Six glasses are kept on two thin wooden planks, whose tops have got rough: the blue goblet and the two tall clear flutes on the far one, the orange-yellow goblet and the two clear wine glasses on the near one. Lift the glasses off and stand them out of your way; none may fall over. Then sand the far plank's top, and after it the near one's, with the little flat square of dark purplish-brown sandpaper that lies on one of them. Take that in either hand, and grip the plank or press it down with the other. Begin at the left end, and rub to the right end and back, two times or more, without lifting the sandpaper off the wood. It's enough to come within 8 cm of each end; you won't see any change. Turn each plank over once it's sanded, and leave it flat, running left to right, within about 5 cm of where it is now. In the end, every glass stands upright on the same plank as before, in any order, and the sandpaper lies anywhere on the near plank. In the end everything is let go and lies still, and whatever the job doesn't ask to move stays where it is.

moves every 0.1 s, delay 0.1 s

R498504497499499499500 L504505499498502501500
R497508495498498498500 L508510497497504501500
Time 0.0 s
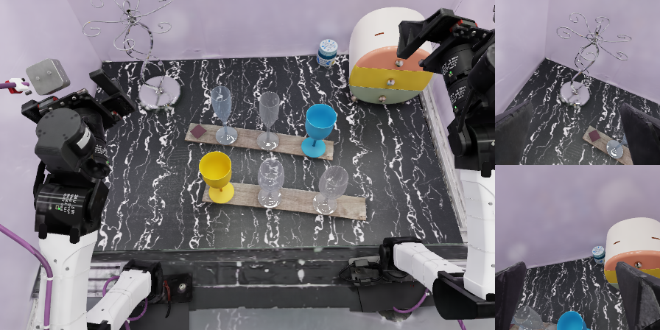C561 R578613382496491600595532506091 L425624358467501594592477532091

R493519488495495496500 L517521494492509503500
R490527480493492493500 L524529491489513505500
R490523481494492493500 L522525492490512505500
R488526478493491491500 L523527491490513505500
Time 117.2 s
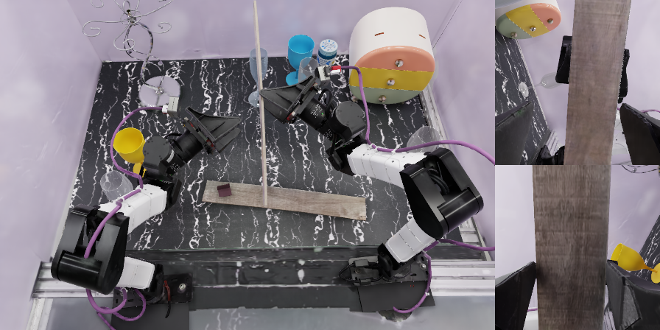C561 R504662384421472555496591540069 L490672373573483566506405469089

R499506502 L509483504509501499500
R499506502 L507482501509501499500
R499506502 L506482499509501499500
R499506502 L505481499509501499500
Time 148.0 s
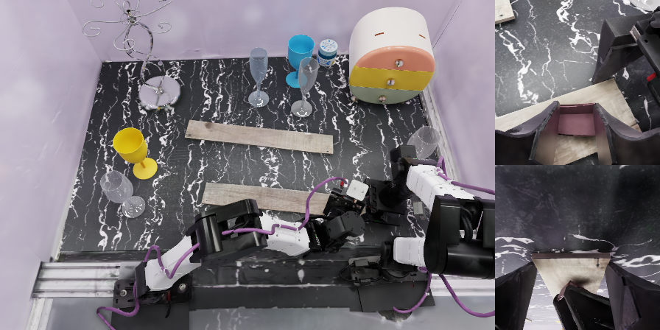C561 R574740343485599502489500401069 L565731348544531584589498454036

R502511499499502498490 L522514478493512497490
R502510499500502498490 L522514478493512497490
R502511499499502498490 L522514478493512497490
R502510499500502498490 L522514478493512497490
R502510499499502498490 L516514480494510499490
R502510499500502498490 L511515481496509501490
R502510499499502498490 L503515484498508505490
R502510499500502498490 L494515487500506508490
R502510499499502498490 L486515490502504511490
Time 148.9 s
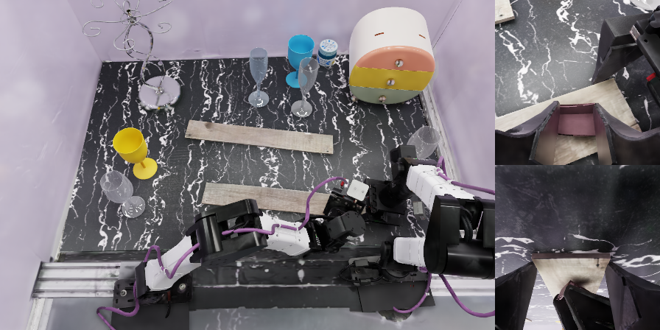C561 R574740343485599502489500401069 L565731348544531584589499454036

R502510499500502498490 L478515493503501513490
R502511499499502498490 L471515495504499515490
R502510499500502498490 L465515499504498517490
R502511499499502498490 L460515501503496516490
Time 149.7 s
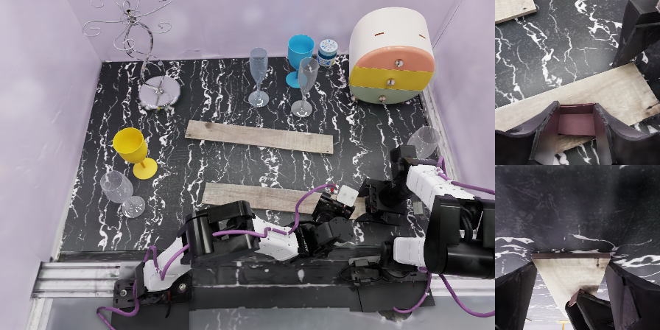C561 R574740343485599502489500401069 L556731346542530586589504455036

R502510499500502498490 L452514507501492513490
R502510499499502498490 L451514509501492513490
R502510499500502498490 L450514510501491512490
R502510499499502498490 L449513512501491512490
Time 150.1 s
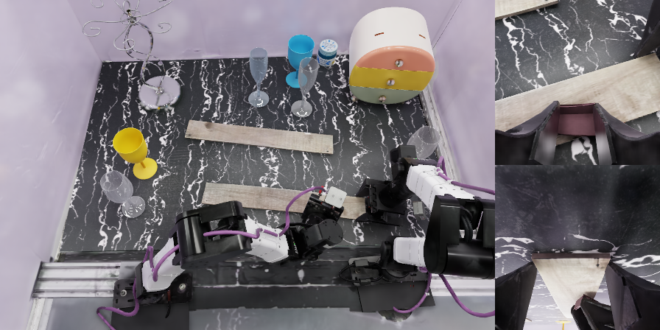C561 R574740343485599502489500401069 L547731345538530588591505459036

R502510499500502498490 L448512513501490512490
R502510499499502498490 L448512514501489512490
R502510499500502498490 L447512515501489512490
R502511499499502498490 L447513515501488513490
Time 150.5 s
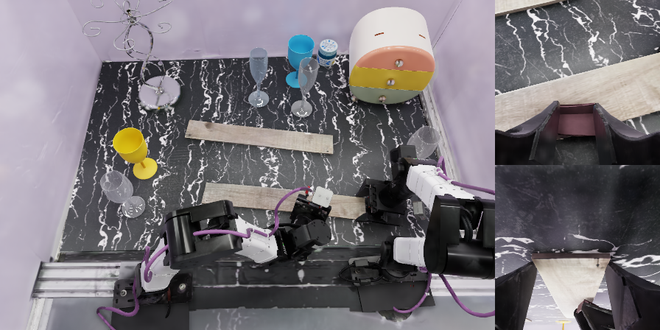C561 R574740343485599502489500401069 L540731346535530589593504463036

R502510499500502498490 L446513514501488514490
R502511499499502498490 L445513514500488514490
R502510499500502498490 L444514514500487515490
R502510499499502498490 L443512514500487514490
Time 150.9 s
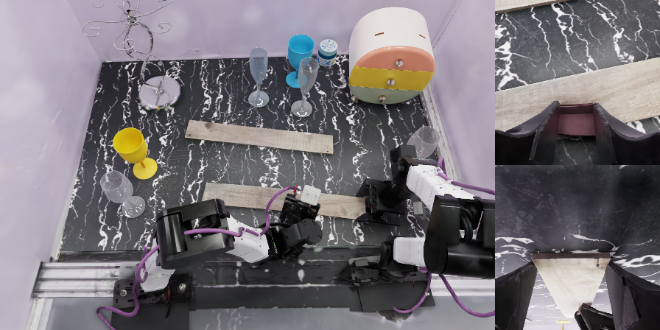C561 R574740343485599502489500401069 L531731347529531591595505469036

R502510499500502498490 L444511514501487512490
R502510499499502498490 L443509514501488511490
R502510499500502498490 L444507514501488510490
R502510499499502498490 L445507514501489511490
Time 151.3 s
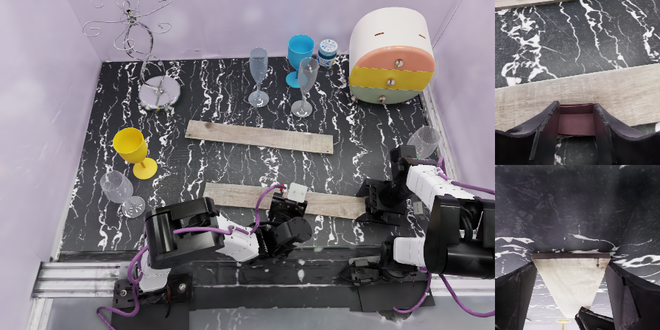C561 R574740343484599502489500401069 L522731349522531592597504475036

R502510499500502498490 L447507513501490510490
R502511498499502498490 L449507512501491511490
R502510499500502498490 L450507511501492511490
R502511499499502498490 L450508510500491512490
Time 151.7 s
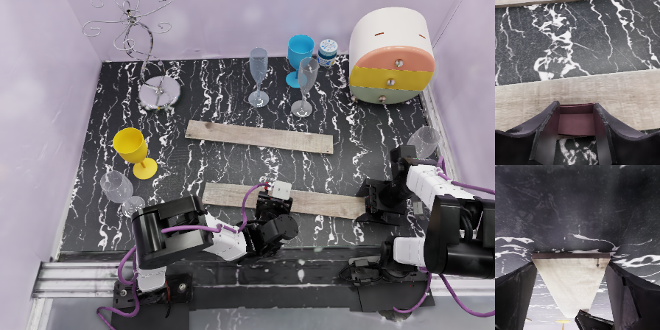C561 R574740343484599502489500401069 L513731350518531594598505480036

R502510499499502498490 L450509510500490512490
R503511498499502498490 L450509509500490512490
R503510499500502498490 L449510508499489513490
R503510499500502498490 L448510508499488513490
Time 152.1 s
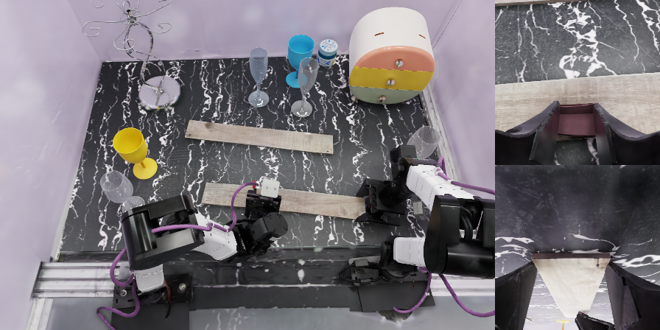C561 R574740343484599502489500401069 L505731351513531594599505485036

R502510499499502498490 L447510508499487513490
R502511498499502498490 L446509507499485513490
R502510498499502498490 L444509507500483513490
R503510499500502498490 L443508507500482513490
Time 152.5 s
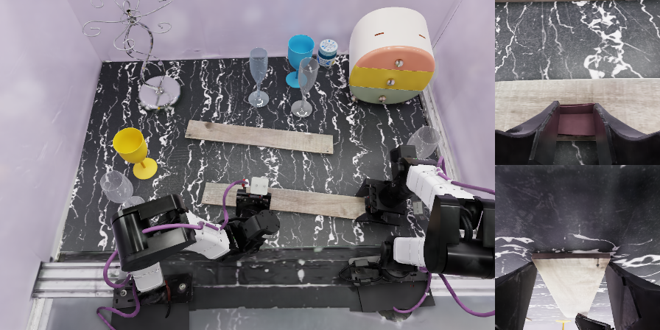C561 R574740343484599502489500401069 L498731353506531595600505492036

R503510499500502498490 L442507506500482512490
R503511498499502498490 L441506506499481512490
R502511498499502498490 L441506505499481512490
R502511498499502497490 L443506504499482512490
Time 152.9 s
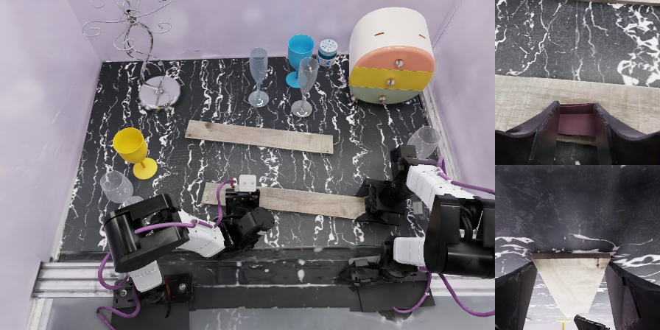C561 R574740343484599502489500401069 L488731354493531595600506506036

R502510498499502497490 L447505503499484511490
R503510498499502497490 L455505502498487511490
R503511498499502497490 L458506501497489511490
R503511498499502497490 L462506501497490510490
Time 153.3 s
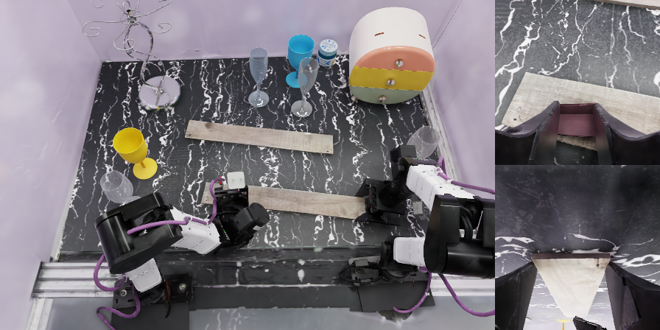C561 R573740343484599502489500401069 L481731355483531594598508515035

R503511498499502497490 L462507501497491510490
R503511498499502497490 L463507500497491510490
R503511498499502497490 L467507499497493510490
R503511498499502497490 L467508499496493510490
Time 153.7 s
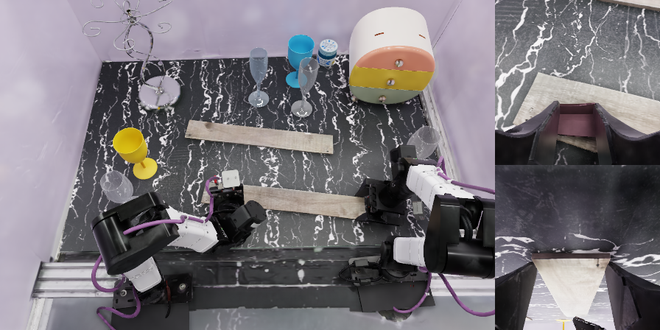C561 R573740343484599502489500401069 L478731356479531593598507519036

R504511497499502497490 L466508499496493511490
R504511497499502497490 L464509499496493511490
R504511497499502497490 L466509499496493511490
R504511497499502497490 L469509498495495511490
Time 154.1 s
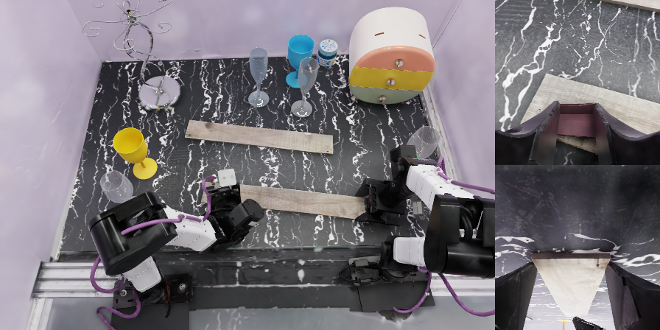C561 R573740343483599502489500401069 L475731356476531592597507522036

R504511497499502497490 L473509498495495511490
R503511497499502497490 L474509497495496511490
R503511497499502497490 L476509497495496510490
R504511497499502497490 L476509497495496510490
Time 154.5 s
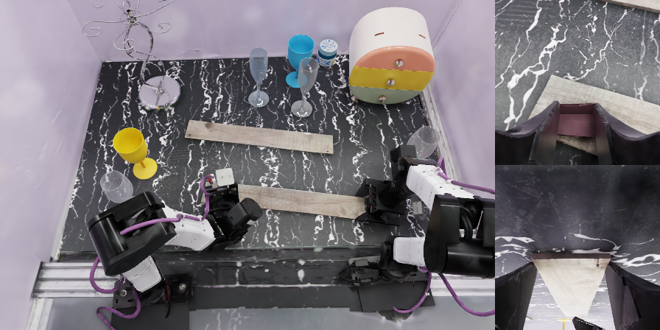C561 R573740343483599502489500401069 L474731357475531592597507524036

R504511497499502497490 L476509497495496510490
R504511497499502497490 L476509497495497511490
R503511497499502497490 L476509497495497511490
R503511497499502497490 L480508497496497508490
R504511497498502497490 L484507497497497505490
R504511497499502497490 L494506498499498497490
R504511497499502497490 L503505499501499490490
R504511498499502497490 L513504499502500486490
R503511497499502497490 L522502499503501483490
R503511497499502497490 L530503498501503486490
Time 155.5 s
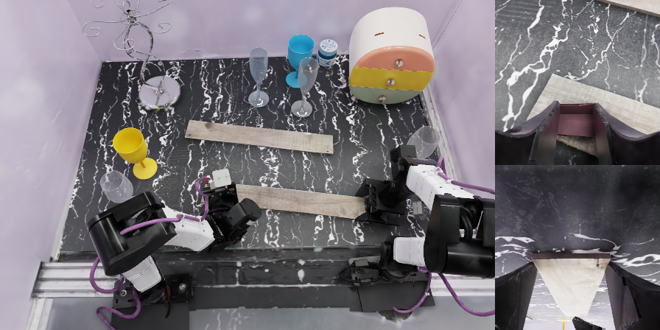C561 R573740343483599502489500401069 L473732356474530592596501527036

R504511497499502497490 L538502498501504488490
R504511497499502497490 L547501497499506489490
R504511497499502497490 L555501496498508488490
R503511497499502497490 L559502496497509488490
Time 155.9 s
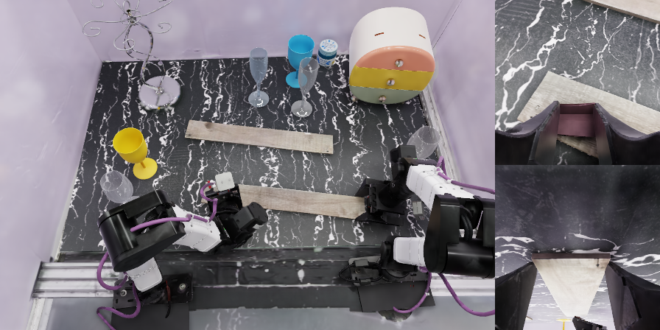C561 R573740343483599502489500401069 L478731356473526593596500528036

R503511497499502497490 L557502496496508488490
R504511497499502497490 L556502496496507488490
R504511497499502497490 L556502495496507488490
R504511497499502497490 L556502494496507488490
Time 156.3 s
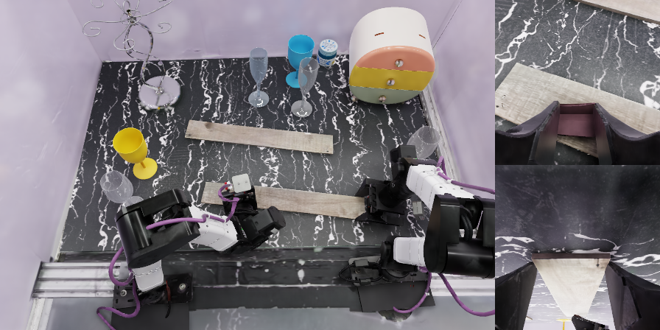C561 R573740343483599502489500401069 L487731355476526593597500525036

R503511497499502497490 L555502494496507488490
R503511497499502497490 L555503493495508488490
R504511497499502497490 L555503493494508489490
R504511497499502497490 L555502493494508489490
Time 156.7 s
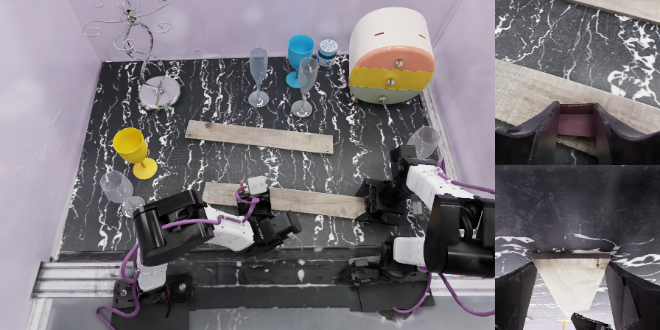C561 R573740343483599502489500401069 L498731354479525594598500522036

R504511497499502497490 L556503493493509489490
R503511497499502497490 L554503493493509489490
R503511497499502497490 L553503493493510489490
R504511497499502497490 L554503493494510488490
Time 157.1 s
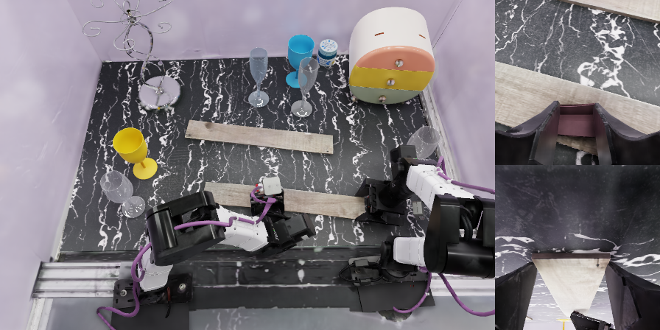C561 R573740343483599502489500401069 L507731353483527595598500518036

R504511497498502497490 L555504493494510487490
R504511497499502497490 L557503493494511487490
R503511497499502497490 L559504492493512486490
R504511498499502497490 L560504492493513486490
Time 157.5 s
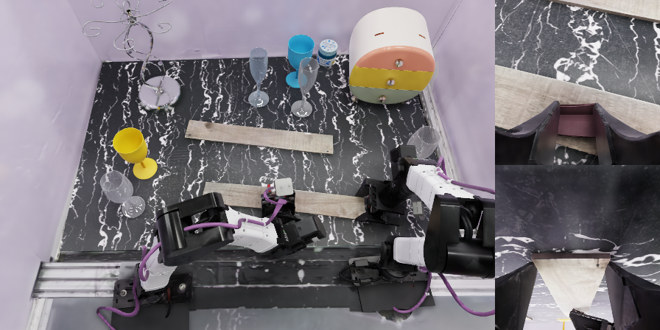C561 R573740343483599502489500401069 L515731353486527595599501514035

R504511497499502497490 L561504491493514486490
R504511497499502497490 L562504490493515486490
R504511497499502497490 L563504489493515486490
R503511497499502497490 L563504489493516486490
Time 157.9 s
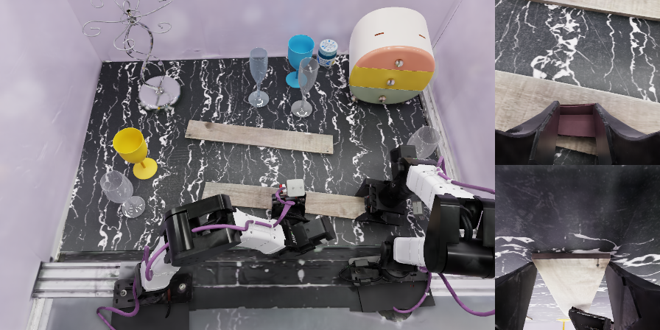C561 R573740343483599502489500401069 L522731352491526596600502509035

R503511497499502497490 L564505488492517486490
R503511497499502497490 L563505487492518486490
R504511497499502497490 L564505486491519487490
R504511497499502497490 L564505486491520487490
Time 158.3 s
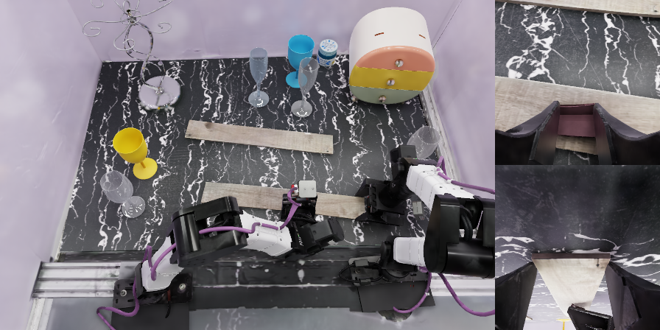C561 R573740343483599502489500401069 L530731351497527596600502502036

R504511497499502497490 L565506486491521487490
R503511497499502497490 L564506486492523487490
R503511497499502497490 L564505486492524487490
R504511497499502497490 L564505485492526487490
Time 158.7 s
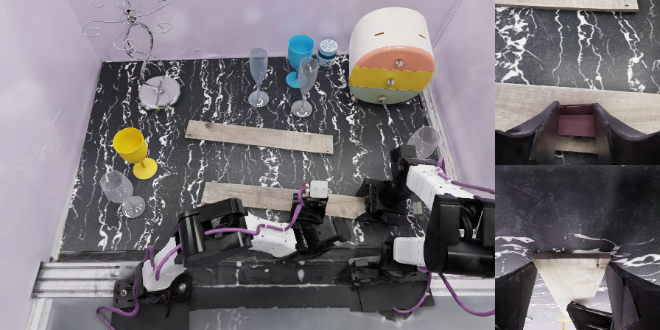C561 R573740343483599502489500401069 L537731351506528596600503493036

R504511497499502497490 L565505485492527487490
R504511497499502497490 L566505484492528488490
R503511497499502497490 L568506483492529488490
R503511497499502497490 L567506482492530488490
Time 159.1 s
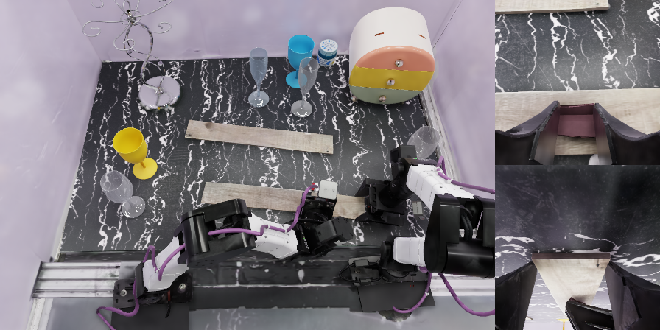C561 R573740343483599502489500401069 L543731351515528595599503484036

R504511497499502497490 L566506481492530489490
R504511497499502497490 L563508480492530491490
R504511497499502497490 L560509480492529492490
R503511497499502497490 L552509481492525493490
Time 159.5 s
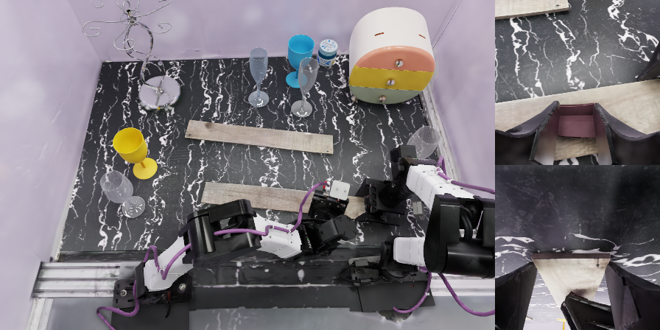C561 R573740343483599502489500401069 L554731350531529590595500468036

R503511497498502497490 L545511481492522495490
R504511497499502497490 L541513481492520496490
R504511497499502497490 L539514481492518496490
R504511497499502497490 L535515481492517497490
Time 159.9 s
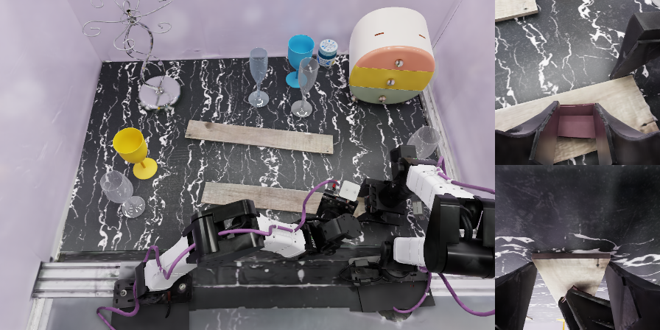C561 R573740343483599502489500401069 L560731349539531587591499459036

R503511497499502497490 L533516481492516497490
R503511497499502497490 L531517481492515498490
R504511497499502497490 L530518480492515498490
R504511497499502497490 L528519481492514499490
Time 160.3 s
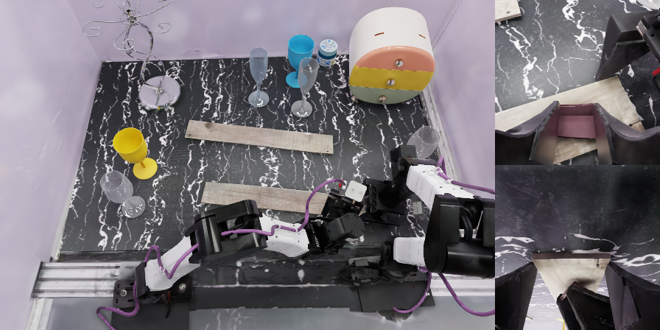C561 R573740343483599502489500401069 L564731348543531585589499455036

R504511497499502497490 L523519482492512499490
R503511497499502497490 L521519482492512499490
R503511497498502497490 L519519483493511498490
R504511497499502497490 L518519483493511498490
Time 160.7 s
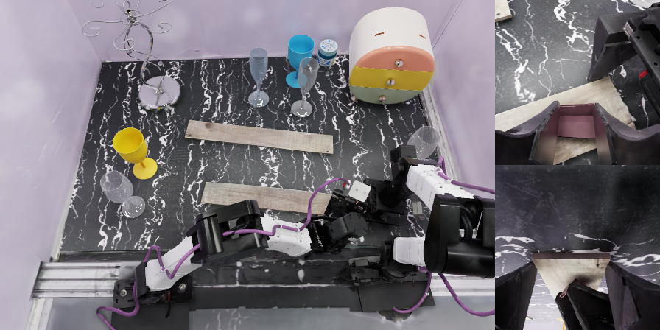C561 R573740343483599502489500401069 L565731348544532584589499454036

R504511497499502497490 L518519483493511498490
R504511497499502497490 L518519483493511498490
R503511497499502497490 L518518483493511498490
R503511497499502497490 L518518483493511498490
R504511497499502497490 L513518485495510500490
R504511497499502497490 L508517487497509501490
R504511497499502497490 L500516491500507504490
R503511497499502497490 L492515494503505506490
R503511497499502497490 L484514497505503509490
R504511497498502497490 L476513501508500512490
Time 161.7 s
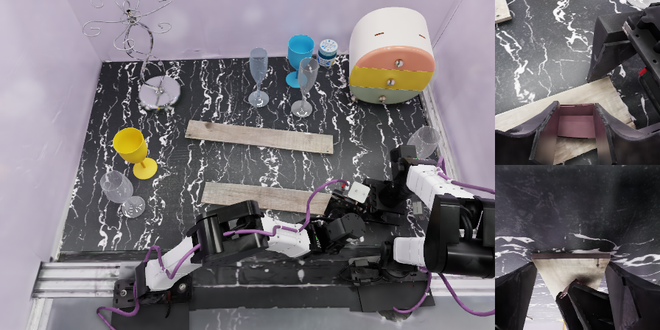C561 R573740343483599502489500401069 L565731347546529584588499452036

R504511497499502497490 L469512503507498513490
R504511497499502497490 L462512506507495515490
R504511497499502497490 L457512508506494515490
R503511497499502497490 L454512509505492514490
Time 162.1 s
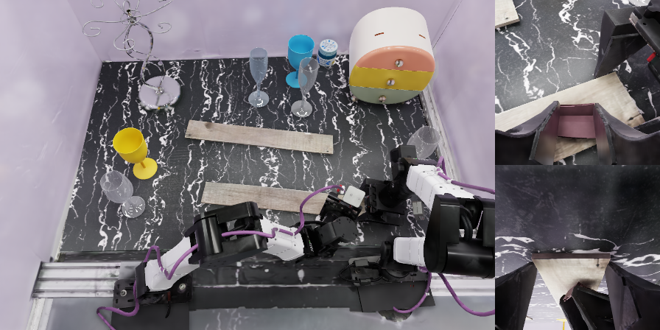C561 R573740343483599502489500401069 L561731347546526585588502452036

R503511497499502497490 L453512508503492512490
R504511497499502497490 L453512508502491512490
R504511497498502497490 L452512509502491511490
R504511497499502497490 L452511511501490511490
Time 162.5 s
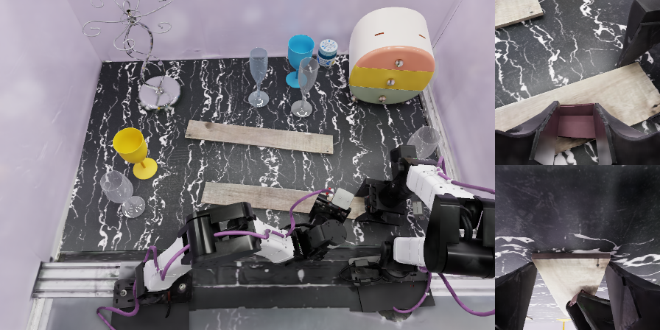C561 R573740343483599502489500401069 L552731346542525588590505456036

R504511497499502497490 L451511512501490511490
R504511498499502497490 L450511514501490511490
R503511497499502497490 L449510514501489510490
R503511497499502497490 L449510515501489510490
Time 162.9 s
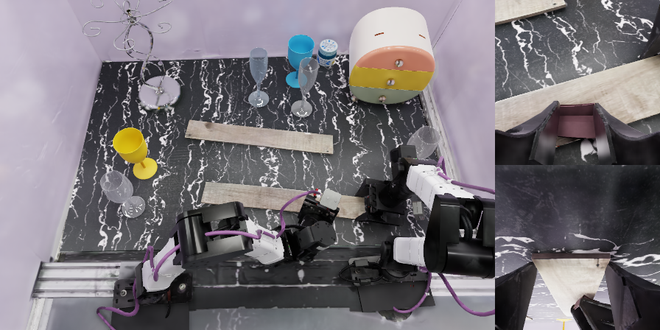C561 R573740343483599502489500401069 L544731347538525589592505460036

R504511497499502497490 L449509515501488511490
R504511497499502497490 L449509515501488511490
R504511497499502497490 L448510515501488512490
R504511497499502497490 L447511515501487512490
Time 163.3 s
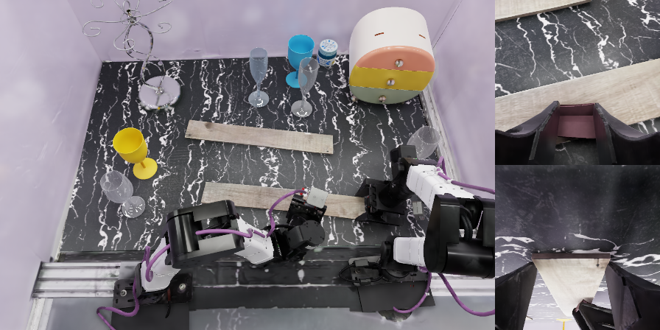C561 R573740343483599502489500401069 L536731348533526591594505465036

R503511497499502497490 L447511515501487512490
R503511497499502497490 L447511514501487513490
R504511497499502497490 L446509514501487512490
R504511497499502497490 L445507514501487511490
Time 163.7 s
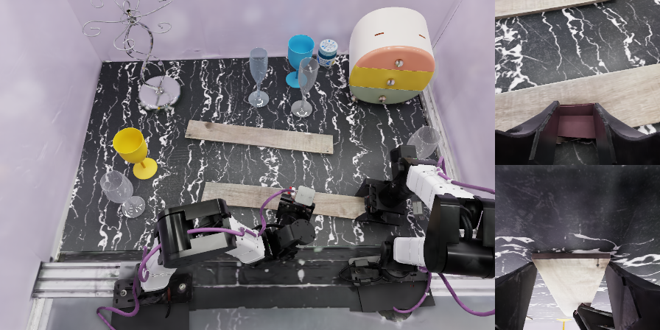C561 R573740343483599502489500401069 L528731349527526593596505471036

R504511497498502497490 L444506515502487510490
R503511497499502497490 L446505514502488509490
R503511497499502497490 L448505514502489509490
R504511497499502497490 L449505513501490509490
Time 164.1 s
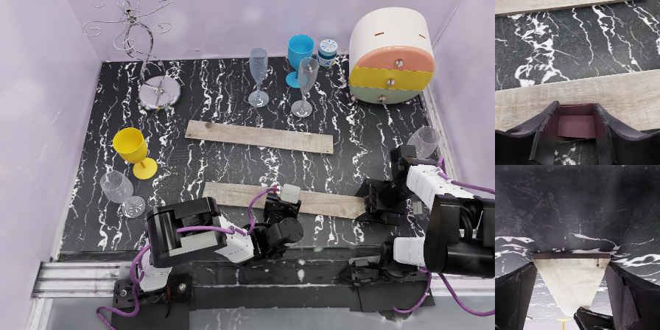C561 R573740343483599502489500401069 L518731350521525594597505477036

R504511497499502497490 L450505512501490510490
R504511497499502497490 L451505512500490510490
R504511497498502497490 L452506511500490511490
R503511497498502497490 L452506510500490511490
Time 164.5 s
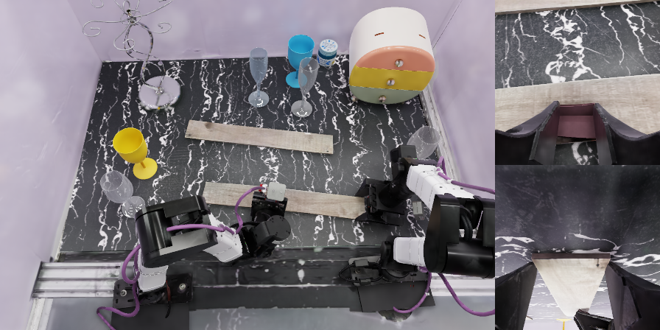C561 R573740343483599502489500401069 L510731352517526595598505481036

R503511497499502497490 L452507509500489511490
R504511498499502497490 L451508508500489511490
R504511498499502497490 L451508508500488511490
R504511497499502497490 L449508508499486512490
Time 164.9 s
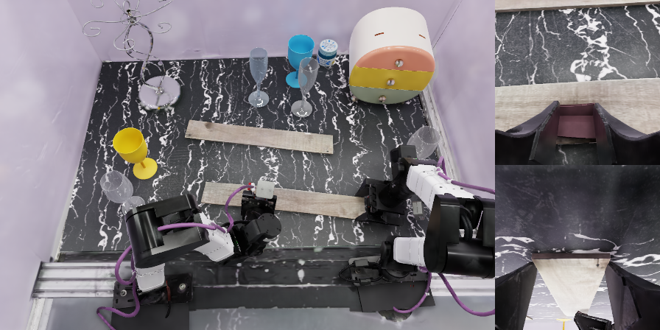C561 R573740343483599502489500401069 L503731353512526596599506486036

R504511498499502497490 L447507508499484512490
R504511497499502497490 L446506507499483512490
R503511497499502497490 L444506507500482511490
R504511497499502497490 L444505506500481510490
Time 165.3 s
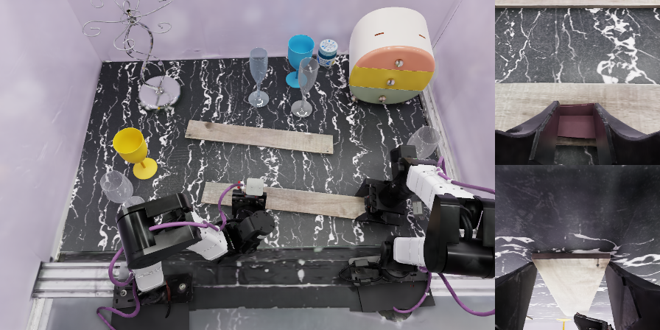C561 R573740343483599502489500401069 L494731354502526597600507496035

R504511497499502497490 L446504506500481510490
R504511497499502497490 L446504505500481510490
R503511497499502497490 L446504504500482510490
R503511497498502497490 L448504503499483509490
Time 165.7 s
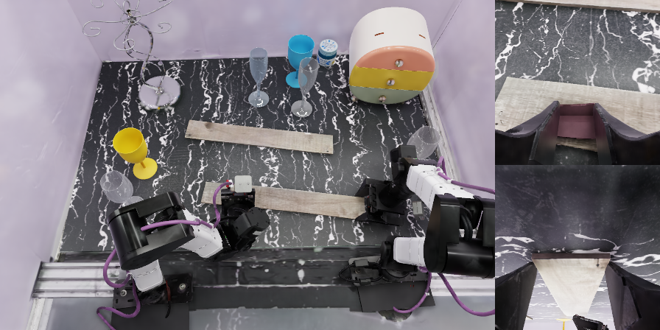C561 R573740343483599502489500401069 L485731356489526596599507509035

R504511497498502497490 L455504502499486510490
R504511497499502497490 L459504502498488509490
R504511498499502497490 L463504501498490509490
R504511498499502497490 L464505501497490509490
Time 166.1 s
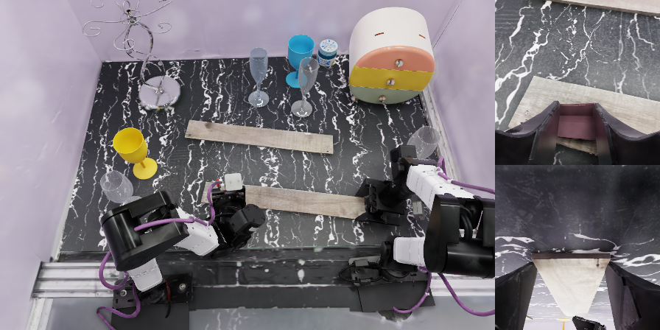C561 R573740343483599502489500401069 L478731356481526595598508518036

R504511497499502497490 L465505501497491509490
R504511497499502496490 L469505500497492509490
R504511497499502496490 L470505500497493509490
R504511497498502496490 L471506499497493509490
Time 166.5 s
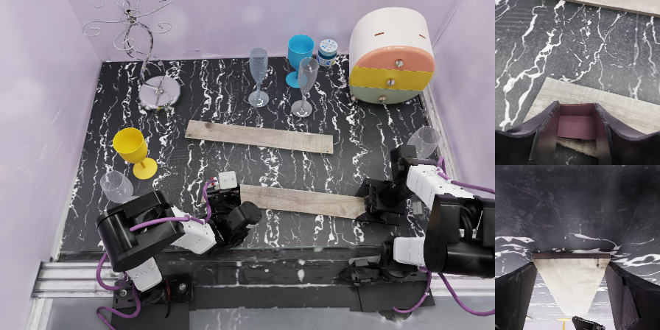C561 R573740343483599502489500401069 L475731357477526594597508521035

R504511497498502496490 L469506500497493509490
R504511497499502496490 L470506499497493509490
R504511497499502496490 L472506499497494509490
R504511497499502496490 L475506498497495510490
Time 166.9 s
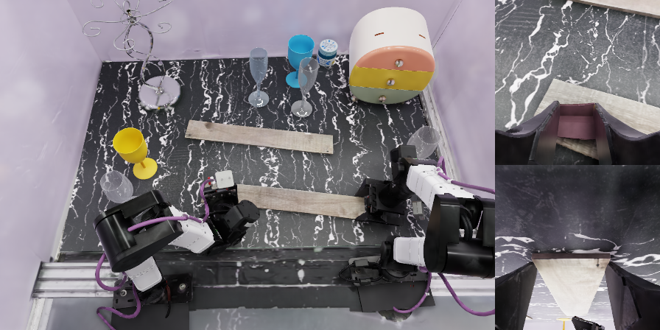C561 R573740343483599502489500401069 L473731357475526593597508524035

R504511497498502496490 L476506498497496510490
R504511497498502496490 L477506498497496510490
R504511497499502496490 L477506498496496510490
R504511497499502496490 L477506498496496510490
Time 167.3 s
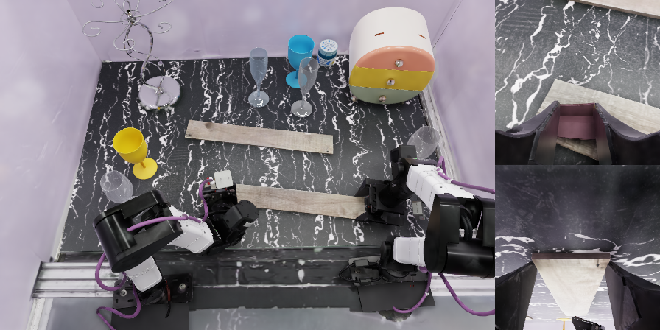C561 R573740343483599502489500401069 L473731357475526593597508524036

R504511497499502496490 L477506498496496510490
R504511497498502496490 L477506498496496510490
R504510497499502497490 L479501498497496509490
R503510497499502497490 L481496498497497508490
R503508498499501498490 L487482499498498506490
R502506499 L494469500499499503490
R502506499 L499469502
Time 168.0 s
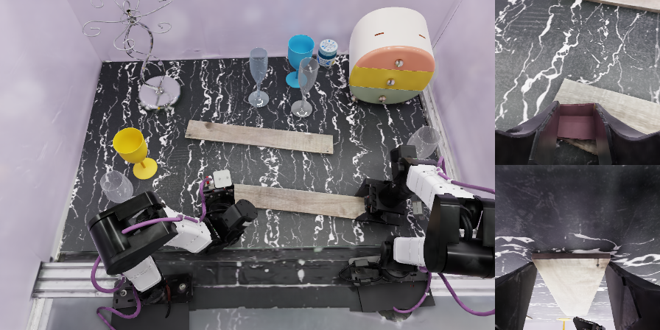C561 R573740343483599502489500401069 L469730356472528592596516524036

R501504499 L511464516504502495490
R501502500499500499490 L522462530506505491490
R501501500 L527461538507506489490
L532461548509509487490
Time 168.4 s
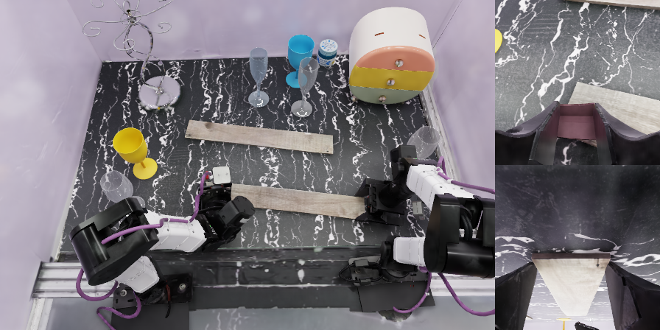C561 R573740343483599502489500401069 L468727357472530591595520522035

R500501500500500500490 L536464555510511486490
R500500500 L536469560511513487490
L532471548511510488490
R500500500500500500523 L534466549512511487490
